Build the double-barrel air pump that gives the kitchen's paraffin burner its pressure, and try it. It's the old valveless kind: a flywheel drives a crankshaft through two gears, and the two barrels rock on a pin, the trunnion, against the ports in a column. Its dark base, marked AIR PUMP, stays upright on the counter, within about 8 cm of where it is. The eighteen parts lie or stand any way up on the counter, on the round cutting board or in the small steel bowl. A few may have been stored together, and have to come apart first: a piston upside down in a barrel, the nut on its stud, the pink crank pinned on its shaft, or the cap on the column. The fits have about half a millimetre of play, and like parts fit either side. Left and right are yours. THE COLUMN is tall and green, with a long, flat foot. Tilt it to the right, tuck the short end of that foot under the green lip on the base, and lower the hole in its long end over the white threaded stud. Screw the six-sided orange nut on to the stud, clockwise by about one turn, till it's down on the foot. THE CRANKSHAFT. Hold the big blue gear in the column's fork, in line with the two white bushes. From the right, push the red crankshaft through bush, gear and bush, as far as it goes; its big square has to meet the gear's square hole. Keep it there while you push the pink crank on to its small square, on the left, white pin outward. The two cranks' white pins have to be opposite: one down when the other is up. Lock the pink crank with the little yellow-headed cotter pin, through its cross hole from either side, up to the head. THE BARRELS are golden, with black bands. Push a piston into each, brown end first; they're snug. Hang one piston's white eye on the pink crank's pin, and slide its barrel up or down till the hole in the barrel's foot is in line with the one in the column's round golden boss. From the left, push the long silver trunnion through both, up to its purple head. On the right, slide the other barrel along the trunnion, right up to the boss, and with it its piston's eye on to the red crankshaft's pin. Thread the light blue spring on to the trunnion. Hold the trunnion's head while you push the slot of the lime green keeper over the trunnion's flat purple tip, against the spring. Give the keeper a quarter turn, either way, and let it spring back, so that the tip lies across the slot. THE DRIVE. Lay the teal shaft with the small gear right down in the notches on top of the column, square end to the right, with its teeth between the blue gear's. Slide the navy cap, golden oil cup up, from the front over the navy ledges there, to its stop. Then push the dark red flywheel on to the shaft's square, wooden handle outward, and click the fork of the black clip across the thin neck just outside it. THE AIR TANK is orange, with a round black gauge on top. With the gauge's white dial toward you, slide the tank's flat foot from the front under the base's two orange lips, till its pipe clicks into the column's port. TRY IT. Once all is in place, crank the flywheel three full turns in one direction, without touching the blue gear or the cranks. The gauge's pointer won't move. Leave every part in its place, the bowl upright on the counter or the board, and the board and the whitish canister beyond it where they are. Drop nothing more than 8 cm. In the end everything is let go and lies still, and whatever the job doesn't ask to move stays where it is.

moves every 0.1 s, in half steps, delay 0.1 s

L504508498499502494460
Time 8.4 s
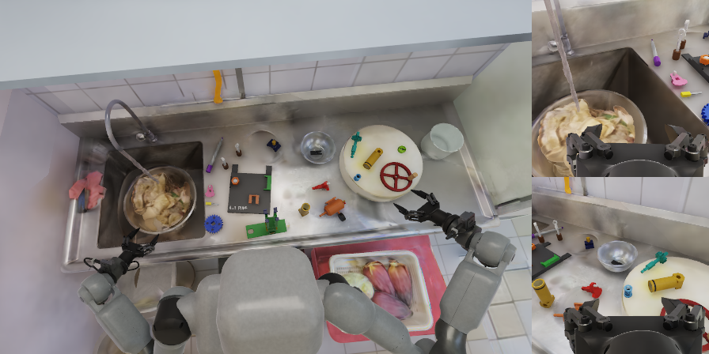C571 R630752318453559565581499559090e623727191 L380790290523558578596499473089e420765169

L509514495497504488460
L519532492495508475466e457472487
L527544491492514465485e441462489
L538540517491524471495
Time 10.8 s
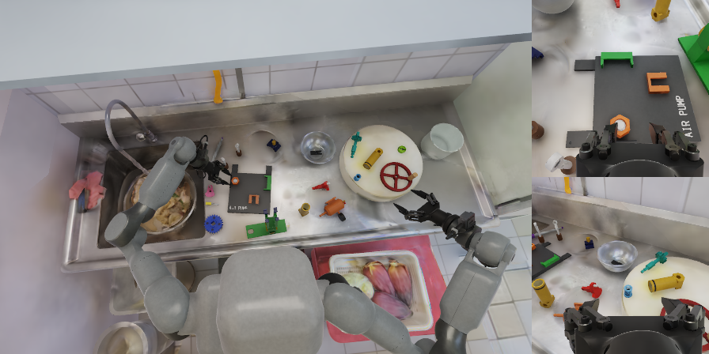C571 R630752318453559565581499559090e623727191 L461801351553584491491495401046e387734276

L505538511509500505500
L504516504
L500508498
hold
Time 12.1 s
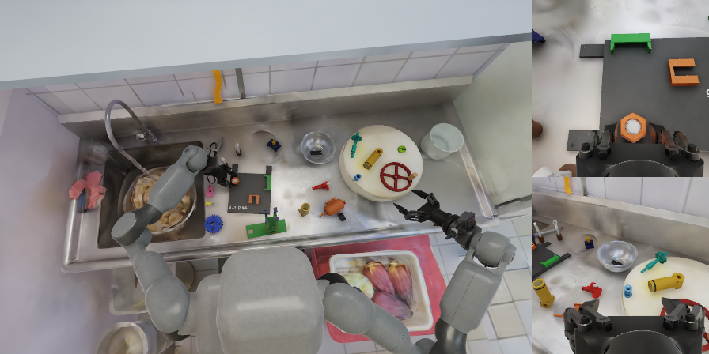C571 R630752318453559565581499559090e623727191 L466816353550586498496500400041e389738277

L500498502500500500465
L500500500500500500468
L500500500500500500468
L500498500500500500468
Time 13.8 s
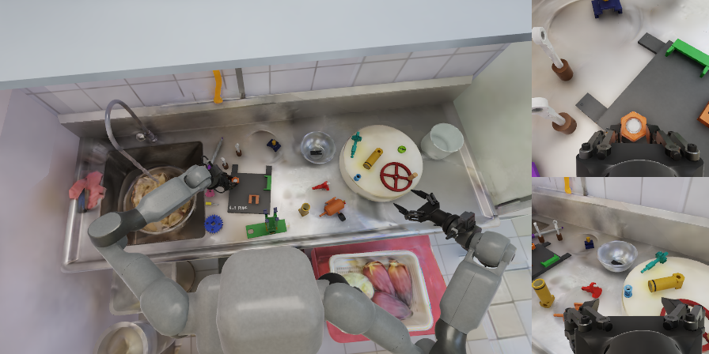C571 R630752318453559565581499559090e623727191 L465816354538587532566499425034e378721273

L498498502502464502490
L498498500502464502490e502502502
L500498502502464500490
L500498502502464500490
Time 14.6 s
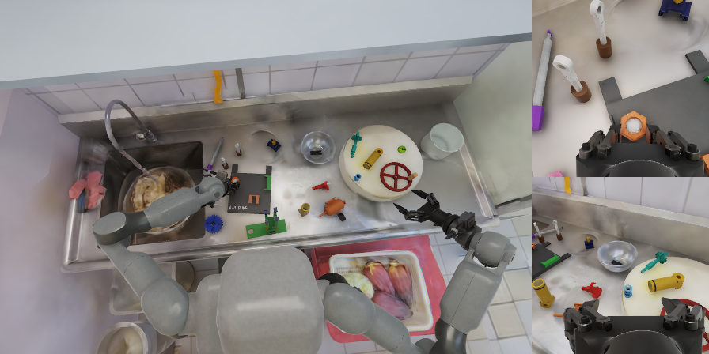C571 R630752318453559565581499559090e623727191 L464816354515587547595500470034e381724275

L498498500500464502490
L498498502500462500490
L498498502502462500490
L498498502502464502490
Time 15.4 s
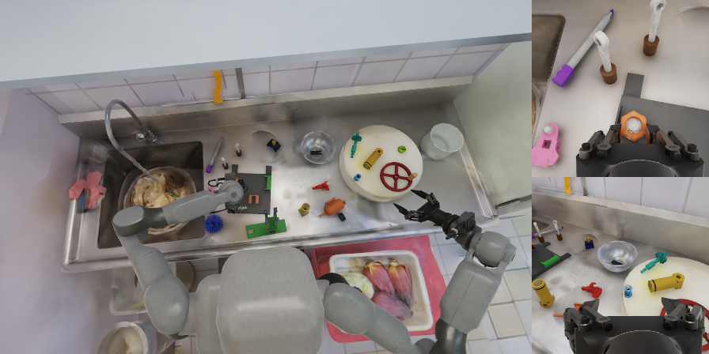C571 R630752318453559565581499559090e623727191 L464815354487587548597501524034e392731283

L498498502500464500490
L498498502500466500490
L498498502500468500490e531488530
L498498502500474500490e525474531
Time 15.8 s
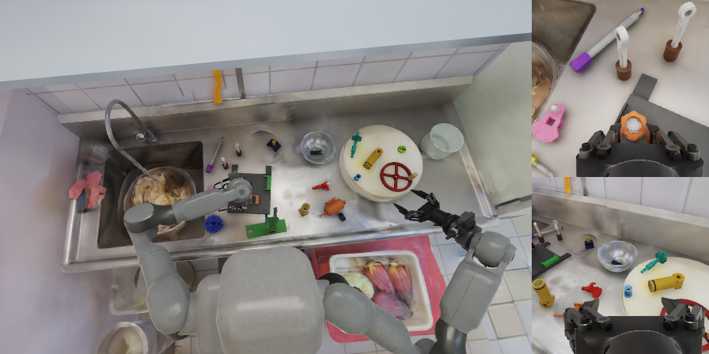C571 R630752318453559565581499559090e623727191 L463815354477587544588500547034e398734286

L498498502500480502490
L498498502502488502528
L498498502500496500527
L500500502500500500524e500490504
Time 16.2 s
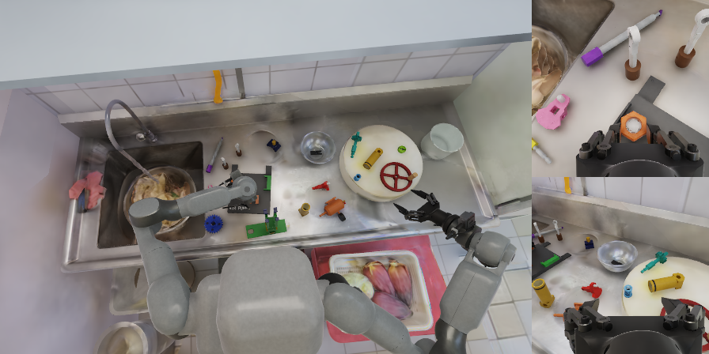C571 R630752318453559565581499559090e623727191 L463815354472587541584501555052e401731290

L500500502500500500508e500490504
hold
hold
hold
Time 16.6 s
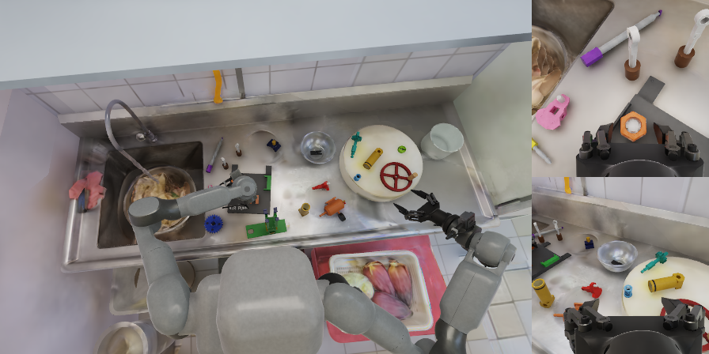C571 R630752318453559565581499559090e623727191 L463815354472587541584501555060e400730290

hold
L500500500500510500500
L500500500500518500500
L500500500500538500500
L504498500500558500500e448452482
L498498496500568500500e439448473
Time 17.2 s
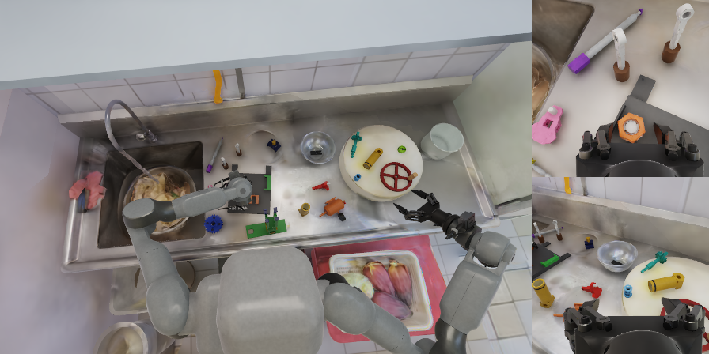C571 R630752318453559565581499559090e623727191 L464815355485587547595500530060e394726287

L498496496500570500500
L499500494500570500500
L500500496500572500500
L498502496498572502500
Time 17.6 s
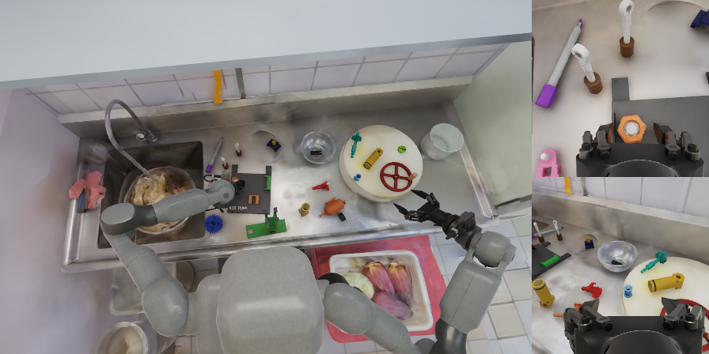C571 R630752318453559565581499559090e623727191 L466815355512586549597500477060e384717281

L494500497500570502500
L492500501500568502500
L490502501498568502500
L489502505500568502500
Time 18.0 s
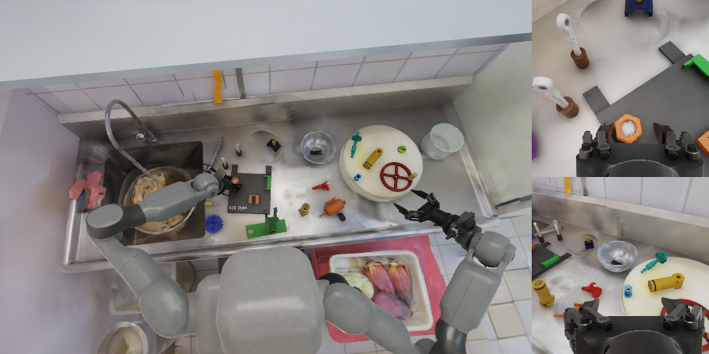C571 R630752318453559565581499559090e623727191 L467815353535587536572499430060e381709279

L487502505500568502500
L490502503500570502500e532458536
L489500507502570502500
L487502507502568502500
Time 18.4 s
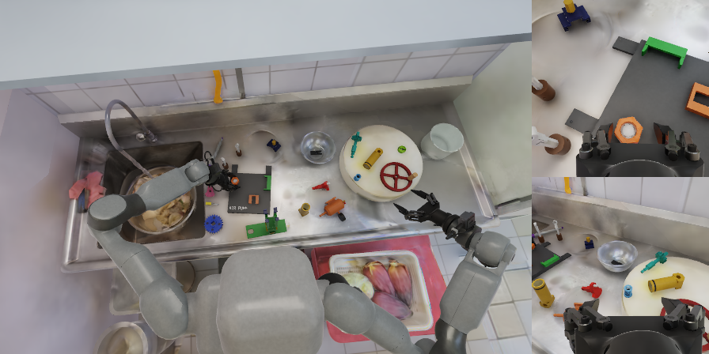C571 R630752318453559565581499559090e623727191 L467815353548586516533500406060e385702284

L487502507500568502500
L487502507500570502500
L489502509502570502500e558528541
L489504507502570502500e560540537
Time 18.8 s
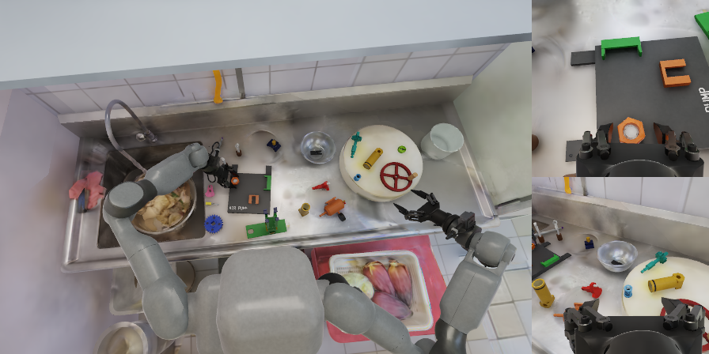C571 R630752318453559565581499559090e623727191 L466815351548587487474500403060e398702295

L497502508500568500500
L497500510500564500500
L495500509502560500500
L493502509502546500500
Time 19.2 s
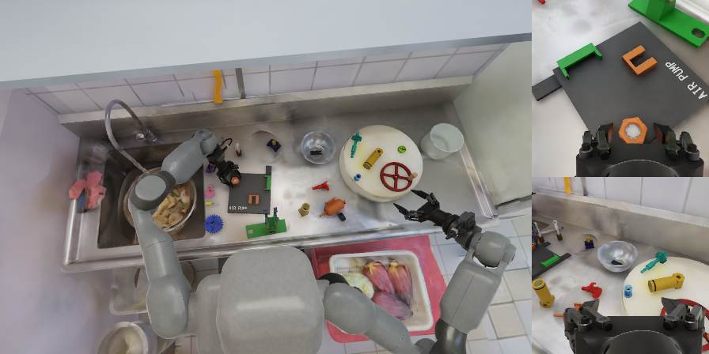C571 R630752318453559565581499559090e623727191 L466815351537586465431500428060e411708301

L495500507500536500500
L496502504500528502500
L500500504500520500500
L498500502500510500500e508514501
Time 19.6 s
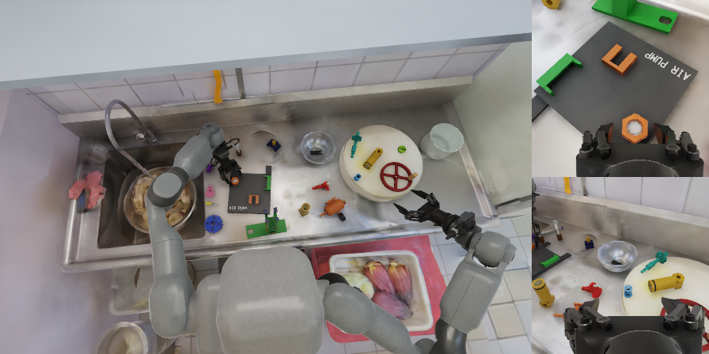C571 R630752318453559565581499559090e623727191 L466815352529586458418500443060e420711304

Le498510498
hold
hold
hold
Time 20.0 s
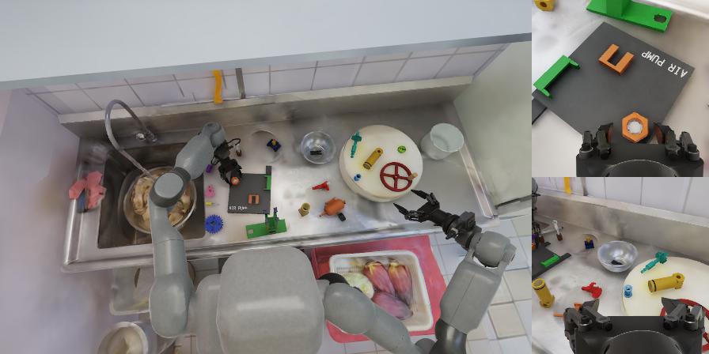C571 R630752318453559565581499559090e623727191 L465815352527586458416500445060e421712304

hold
L498500500
L498500500500500500460
L498500500500500500460
L500500500500500500460
L502500500500500500467
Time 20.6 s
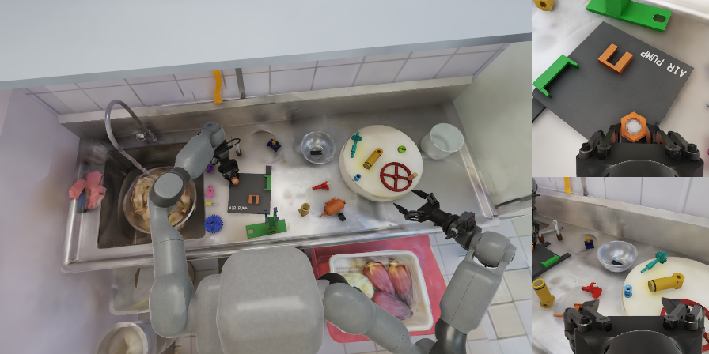C571 R630752318453559565581499559090e623727191 L465815352527586458416500445034e421712304

L500500500500500500467
L500500500500500500467
L500500500500492500490
L502500500500482500490
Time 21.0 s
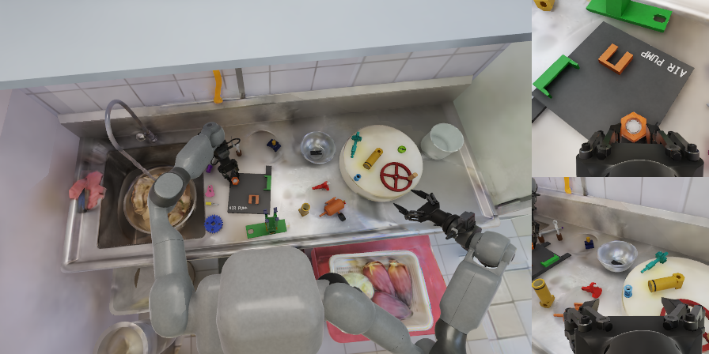C571 R630752318453559565581499559090e623727191 L465815352528586458418499443034e419712304

L502498500502470500490
L502498500502464500490
L502498500500462500490
L502498500500462500490
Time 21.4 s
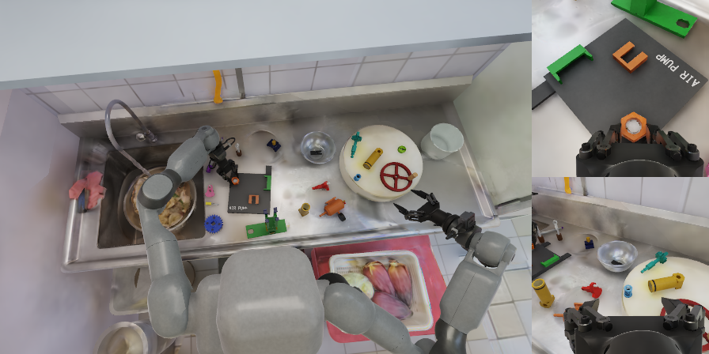C571 R630752318453559565581499559090e623727191 L465815352537587467434499425034e411709301

L502498500500462500490
L502498500502462498490
L502498500502462500490
L502498500500462500490
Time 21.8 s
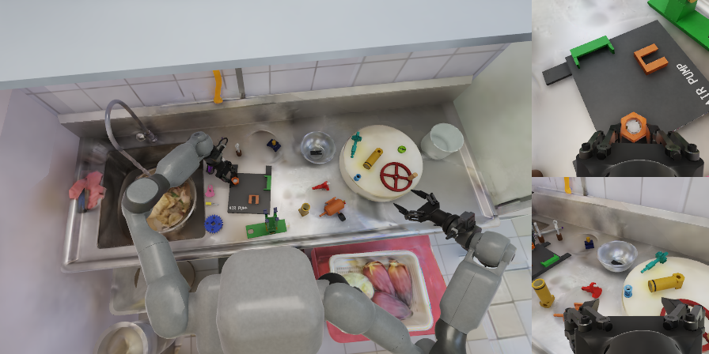C571 R630752318453559565581499559090e623727191 L465815352544587477455500411034e402707297

L502498500500464500490e453508468
L502498500502462500490e452512466
L502498500502462498490
L502498500500462498490
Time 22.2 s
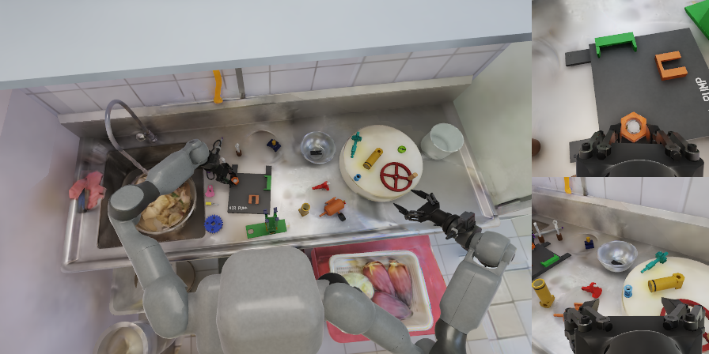C571 R630752318453559565581499559090e623727191 L466815353549587492485500401034e392708290

L500498500500462500490
L500498500502462500490
L500498500502462500490
L500498500500462500490
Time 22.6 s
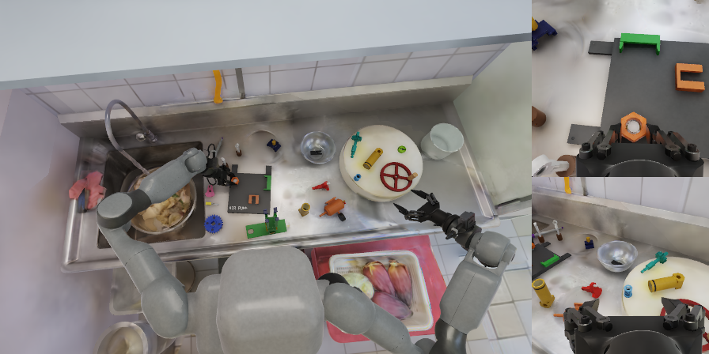C571 R630752318453559565581499559090e623727191 L465815353549587507514500401034e385709284

L500498500500462500490e472524468
L500498500502462500490e474526469
L500498500502462500490
L500498500500462500490
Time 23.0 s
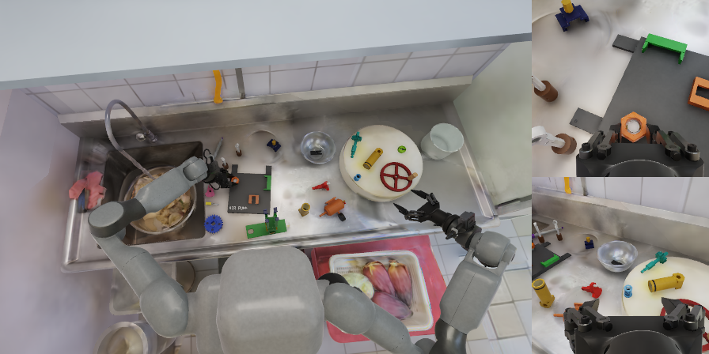C571 R630752318453559565581499559090e623727191 L465815354546587519538500408034e381712279

L500498500500462500490
L500498500502464500490
L500498500502464500490e493506489
L500498500500462500490e496500496
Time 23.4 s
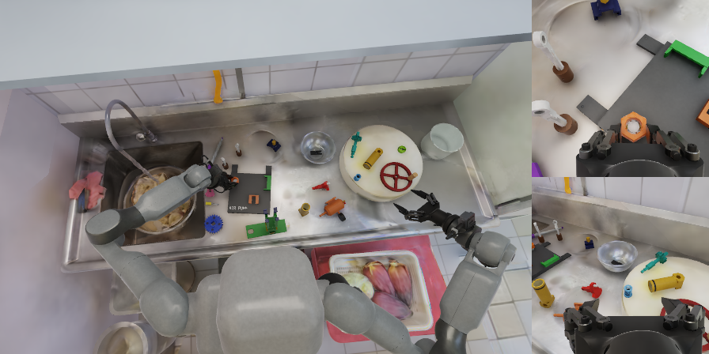C571 R630752318453559565581499559090e623727191 L465814354538587532566499424034e378718274

L498498500500462502490
L500498500502462502490
L500498500502464500490
L500498500502464500490e507502509
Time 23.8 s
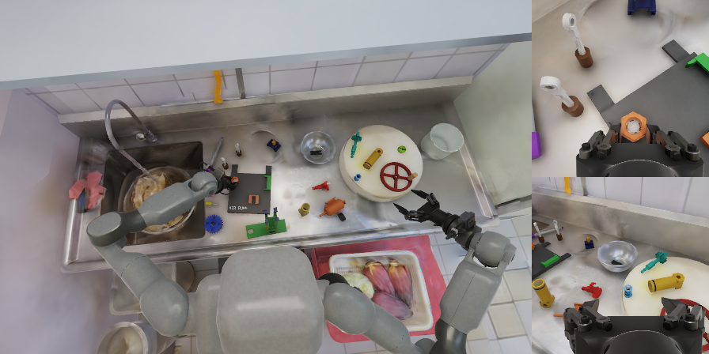C571 R630752318453559565581499559090e623727191 L465814354528587541582500443034e378720274

L500498500500462500490e512494518
L498498500500464502490
L498498500502462502490
L500500500502462500490
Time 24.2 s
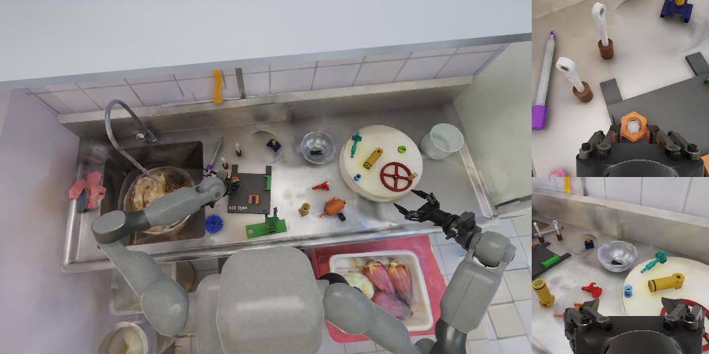C571 R630752318453559565581499559090e623727191 L464814354514587548596500472034e381722276

L500500500500462500490e522510521
L498498500500462500490e524512521
L498498500500464502490
L498500500500462500490
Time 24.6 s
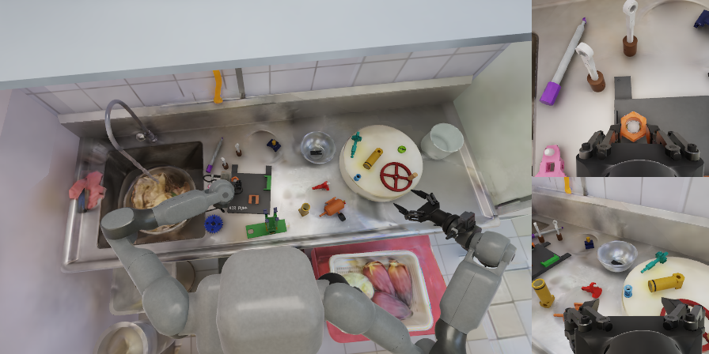C571 R630752318453559565581499559090e623727191 L464814354502587550600500496034e385725279

L498500500500464500490
L498502500500464500490
L498502500500466500490
L498502500500468502490
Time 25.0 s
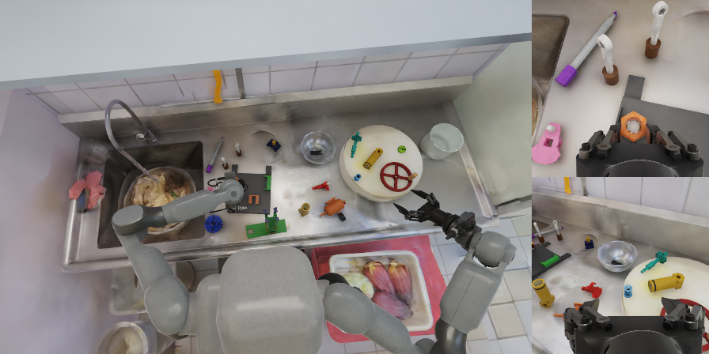C571 R630752318453559565581499559090e623727191 L464814354487587548597500525034e391729283

L498500500500476502490
L498498500500484500490e516484520
L500494500500492500490e506470517
L500488502
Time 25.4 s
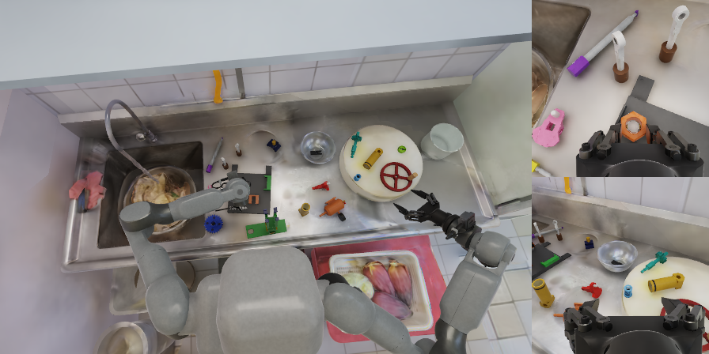C571 R630752318453559565581499559090e623727191 L463813354481587546593500537034e395730286

L500492500
hold
hold
hold
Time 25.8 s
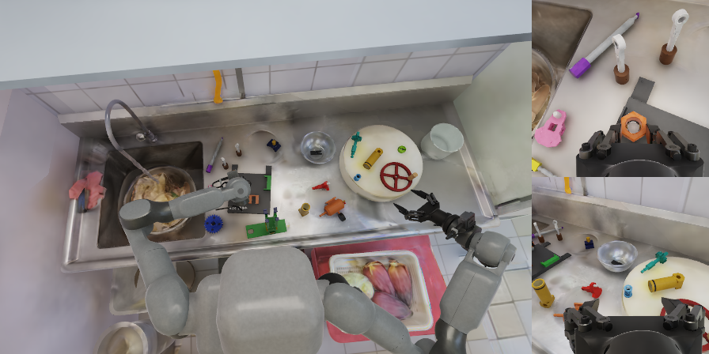C571 R630752318453559565581499559090e623727191 L463812354480587546593501538034e395728287

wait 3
L498494500
L498488502
L500474502
L502462500e496454514
L504460502e496446516
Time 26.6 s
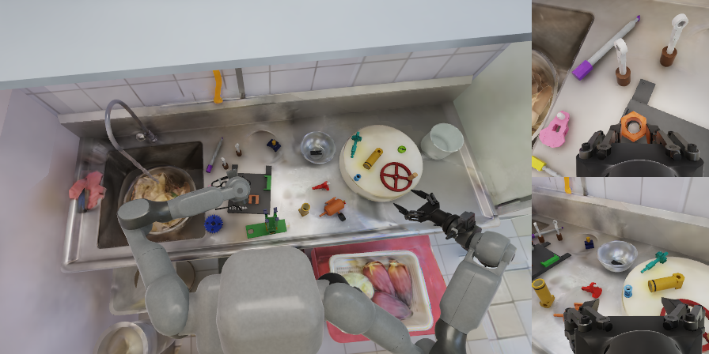C571 R630752318453559565581499559090e623727191 L463808354480587545592501538034e395725288

L502466504
L504484500
L502496498e500488504
hold
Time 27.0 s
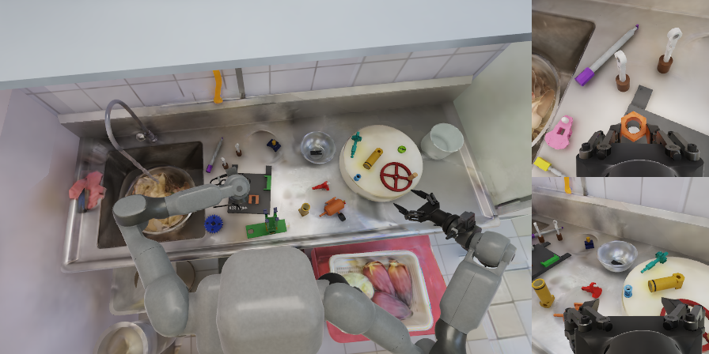C571 R630752318453559565581499559090e623727191 L463804354480587546593501538034e394719290

hold
L504500500
L504500500
hold
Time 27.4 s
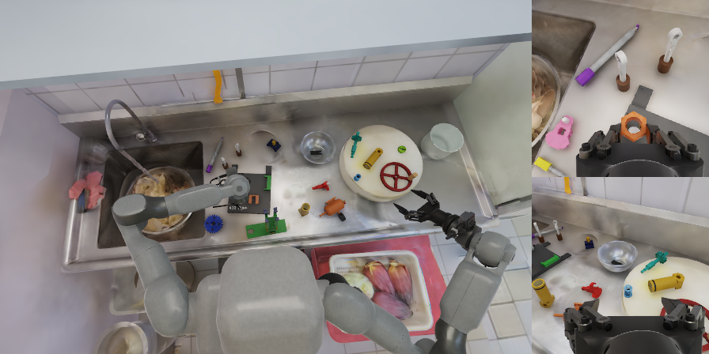C571 R630752318453559565581499559090e623727191 L463804354480587546593501538034e394718290

hold
hold
R488504499498494500460
R478508495496490498460
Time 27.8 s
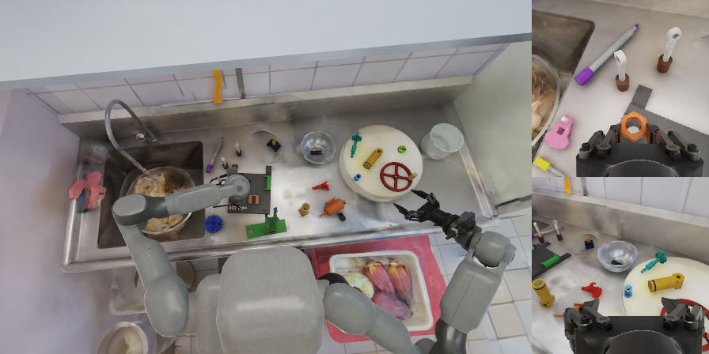C571 R629752318452560565580499560082e624725191 L463804354480587546593501538034e394718290

R451520492491476495467e520446504
R427530487487466492486e527428511
R405540483485456490495
R394540479487450490500
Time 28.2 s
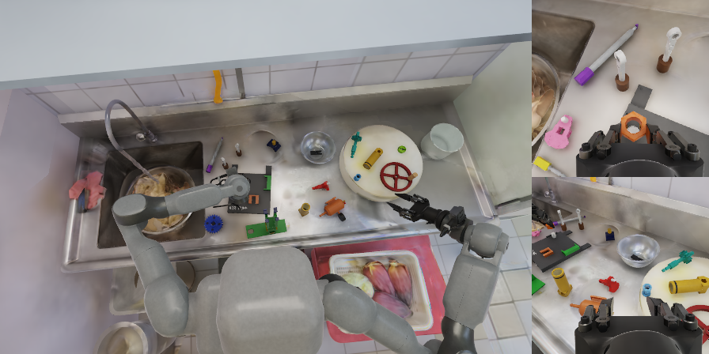C571 R617756316443566550565500576049e628717194 L463804354480587546593501538034e394718290

R387540481489448493500e532442552
R385538482491448495500e533438560
R386544478490448497500
R384542480494448499500
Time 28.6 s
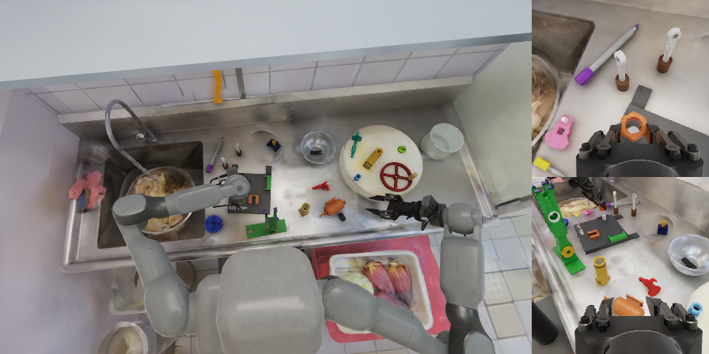C571 R598763313434570527539502592049e633709202 L463804354480587546593501538034e394718290

R380542480498450504500
R378540477499452508500e521470581
R378542477499456512500e518470585
R378548473498458514500
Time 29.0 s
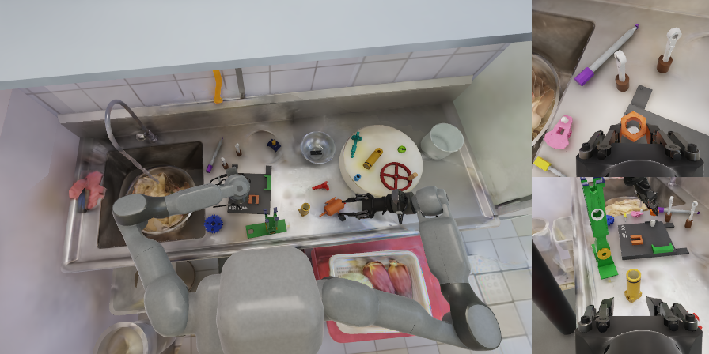C571 R575770309426567504507502600049e637705217 L463804354480587546593501538034e394718290

R374548473500464518500
R372546473501468522500
R371544471499474526500
R371544471497482528500
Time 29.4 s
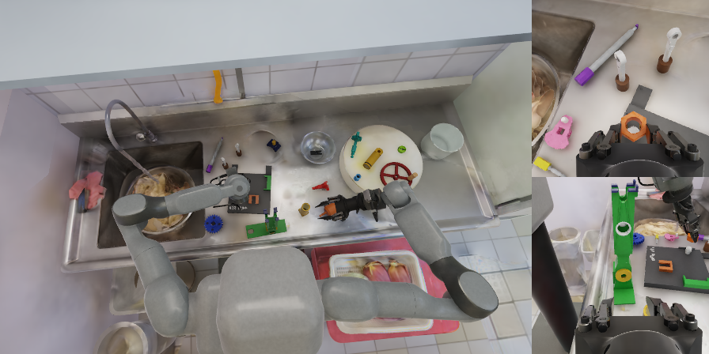C571 R548779306417554486482498598049e638702236 L463804354480587546593501538034e394718290

R371546469494488530500
R371546467492492531500
R385546468489498529500
R399544470485502524500
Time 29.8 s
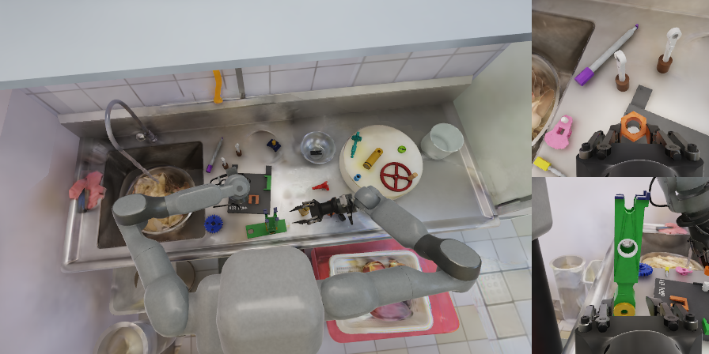C571 R523786302408534483480495598049e636704255 L463804354480587546593501538034e394718290

R430536476488502515500
R456526481491502509500
R481512494496502504500
R495506493
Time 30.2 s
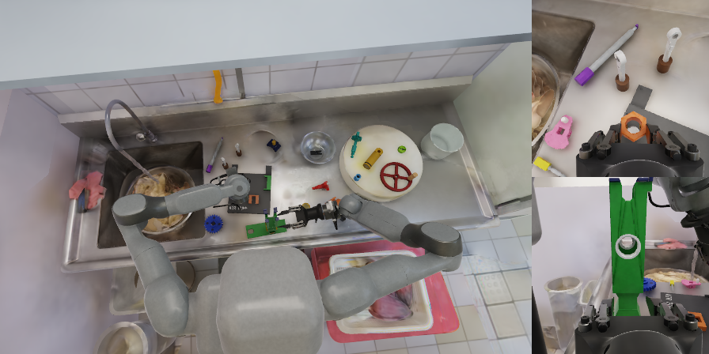C571 R512791299405526483482499598049e632707265 L463804354480587546593501538034e394718290

hold
hold
hold
R490504497
R480506496
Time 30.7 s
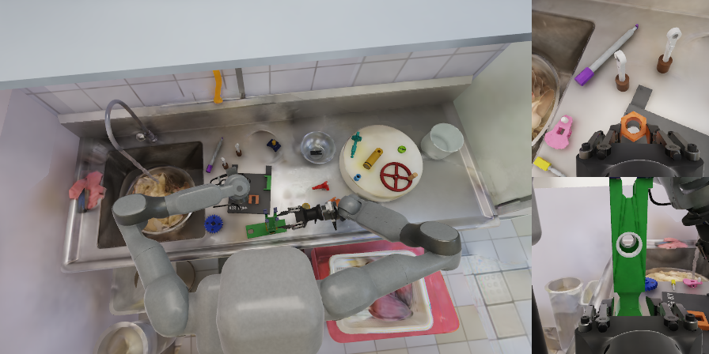C571 R512791300405526483482499598049e632708266 L463804354480587546593501538034e394718290

R467510490
R457512487498498502500
R461510485
R471508487
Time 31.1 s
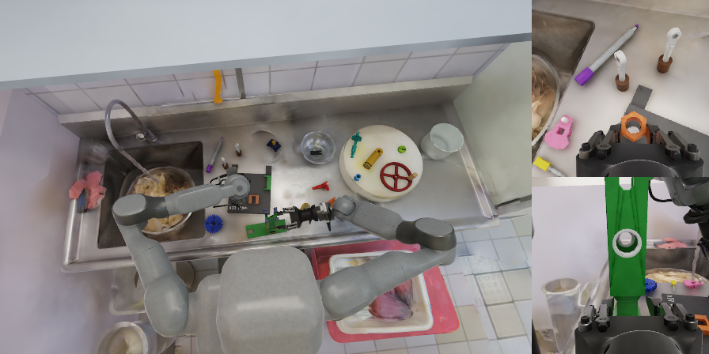C571 R505793298405525483482500598049e630709269 L463804354480587546593501538034e394718290

R485506492500498500460
R493502495500498500460e500510498
R498500498500500500462e503508494
R500500498500500500467
